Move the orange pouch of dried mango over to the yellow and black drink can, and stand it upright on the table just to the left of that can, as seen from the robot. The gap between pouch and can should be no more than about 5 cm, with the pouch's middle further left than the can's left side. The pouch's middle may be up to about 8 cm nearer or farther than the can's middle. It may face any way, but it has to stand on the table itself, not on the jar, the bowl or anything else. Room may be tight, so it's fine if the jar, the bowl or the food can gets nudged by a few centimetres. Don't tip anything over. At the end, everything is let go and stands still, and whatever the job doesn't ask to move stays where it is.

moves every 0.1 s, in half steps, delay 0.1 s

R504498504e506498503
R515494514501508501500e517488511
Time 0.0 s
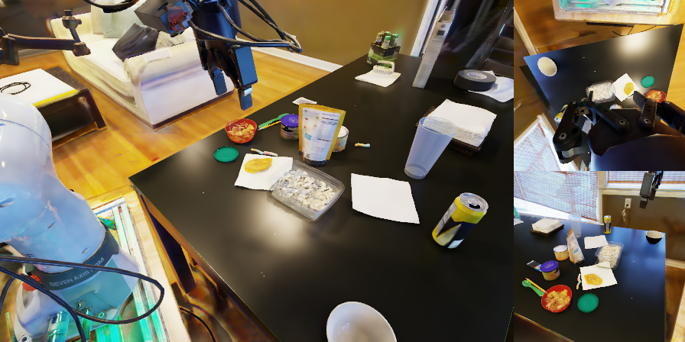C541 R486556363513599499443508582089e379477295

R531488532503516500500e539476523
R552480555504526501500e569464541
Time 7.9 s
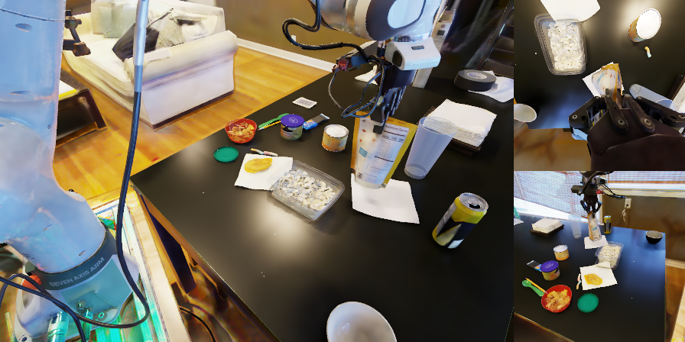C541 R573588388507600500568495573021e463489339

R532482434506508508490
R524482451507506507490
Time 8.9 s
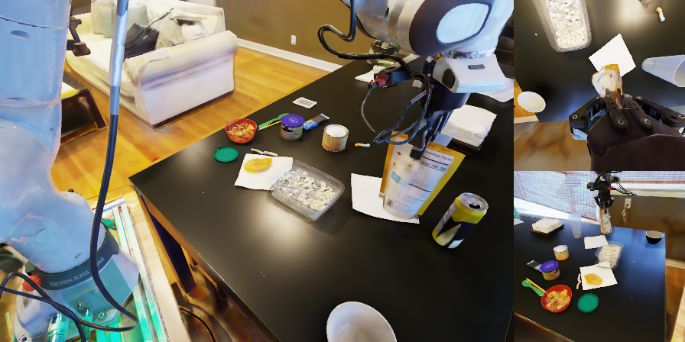C541 R585588362507600499577495563021e468491333

R524496451509504508490
R523506456510502507490
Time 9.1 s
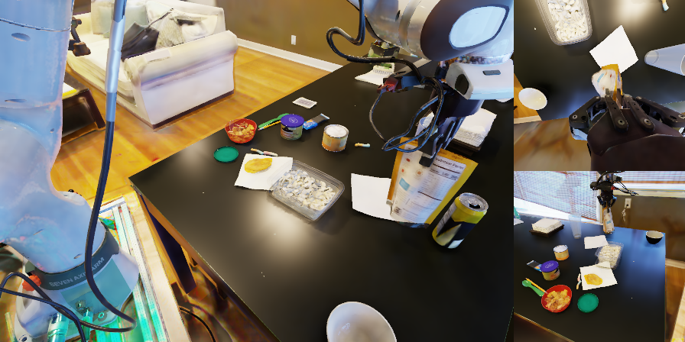C541 R587588357507600499579495561021e469491331

R523512458510502507490
R522512463510502507490
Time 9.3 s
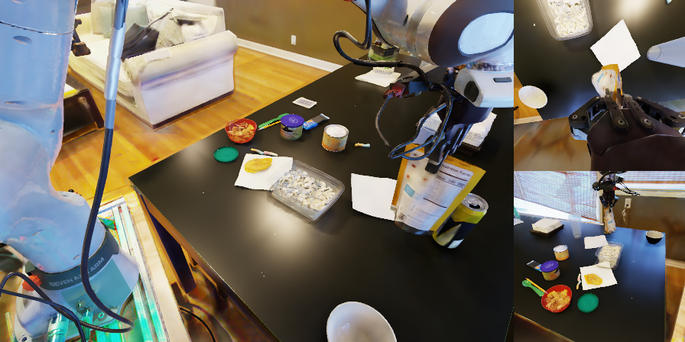C541 R588590352506600499580496560021e470492330

R518502478509500505490
R515504493510498504490
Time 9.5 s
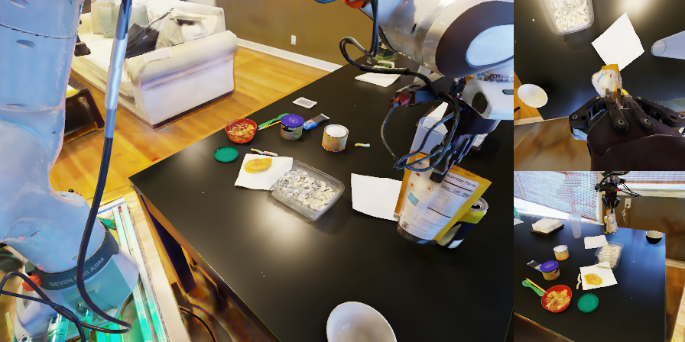C541 R589592349506600499581496559021e472493330

R510504504509498503490
R507506507509498503490
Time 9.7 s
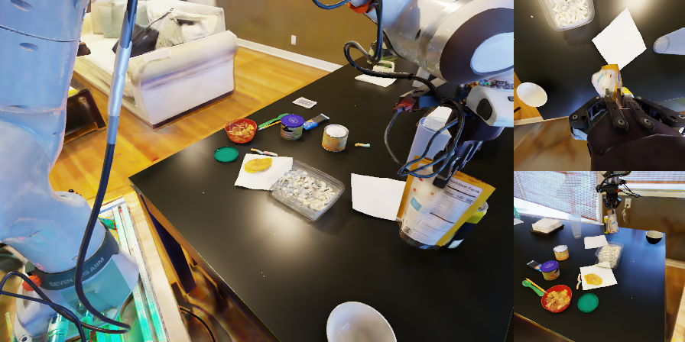C541 R590594347505600499581497558021e473494329

R510506507509498503490
R510506507510498501490
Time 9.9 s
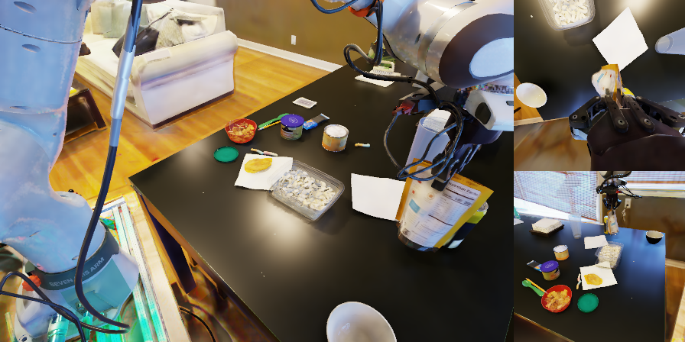C541 R590595347504600499581497558021e473495329

R511504505510498501490
R511504505510496501490
